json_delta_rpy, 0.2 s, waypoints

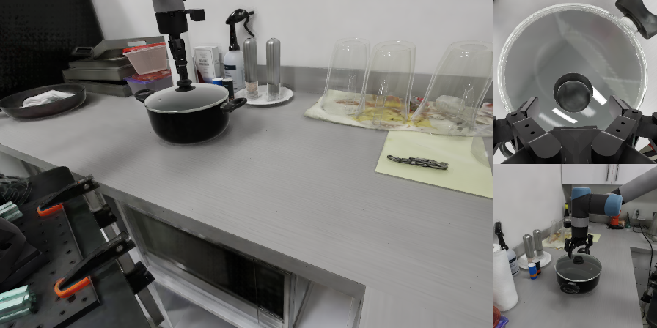R 575 65 172, 0 0 -100, -68 -73 0, 85. Camera 4 -466 352, 72 43 -54, 48 -88 -7

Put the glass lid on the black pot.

{"arm": {"position": {"x": 0.4, "y": -0.7, "z": 69.3}, "rotation": {"roll": 0.0, "pitch": -0.2, "yaw": 0.0}}}
